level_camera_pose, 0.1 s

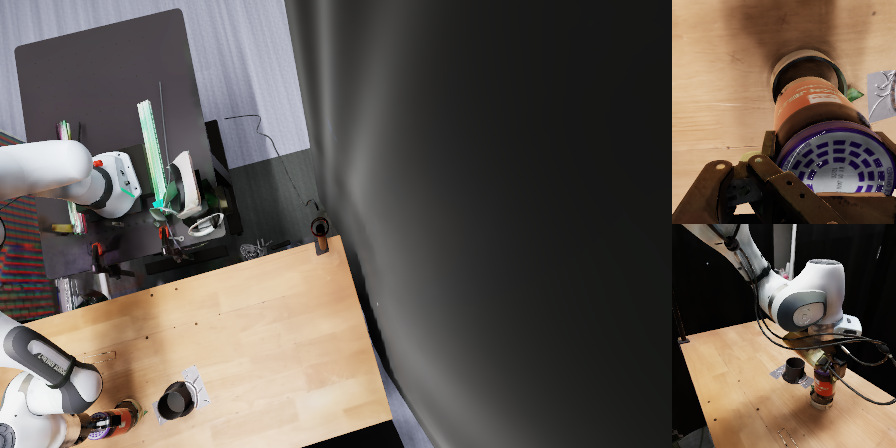R -635 1134 -354, 5 98 -21, 98 0 21, 72. Camera 1256, 0 98 18, 100 0 0
R341783162505598479598500521072

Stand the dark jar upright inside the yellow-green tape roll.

R341785164505598479598500521031
